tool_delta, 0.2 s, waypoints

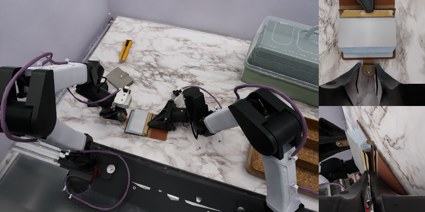R -35 697 350, -90 38 22, 36 93 -11, 3. L -139 674 368, 72 67 -18, -23 -1 -97, 20. Camera 714, -1 85 52, 100 1 0

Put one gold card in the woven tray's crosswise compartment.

R500501494498499500497 L500500500500500500492
